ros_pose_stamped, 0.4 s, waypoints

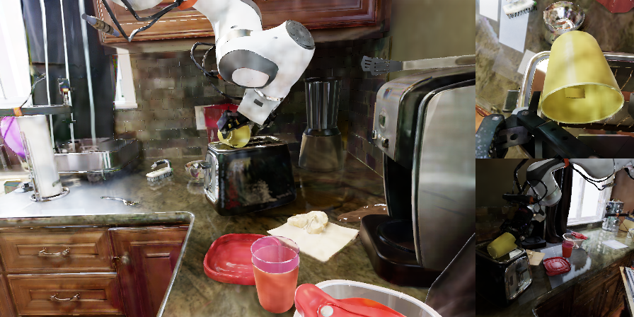R 654 276 215, 6 76 -64, 99 -11 -3, 88. Camera 231 -399 365, 51 82 -27, 84 -54 -5
pose: {position: {x: 0.6536, y: 0.2756, z: 0.2148}, orientation: {x: -0.678, y: -0.601, z: -0.304, w: 0.293}}
gripper: {position: 0.0884}

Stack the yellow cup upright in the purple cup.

pose: {position: {x: 0.6488, y: 0.2737, z: 0.2107}, orientation: {x: -0.671, y: -0.609, z: -0.311, w: 0.286}}
gripper: {position: 0.0484}
